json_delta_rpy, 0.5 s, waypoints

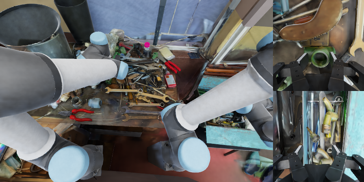R 202 -640 -22, 0 0 -100, -99 13 0, 60. L 498 137 58, 0 0 -100, -97 24 0, 45. Camera 18 1 706, 47 -5 -88, -7 -100 3

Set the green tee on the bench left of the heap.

{"right": {"position": {"x": 0.0, "y": 0.1, "z": 0.0}, "rotation": {"roll": -0.1, "pitch": 0.0, "yaw": 0.0}}, "left": {"position": {"x": -2.3, "y": 0.6, "z": 16.6}, "rotation": {"roll": 0.1, "pitch": -0.2, "yaw": 0.0}, "grip": 0.00}}
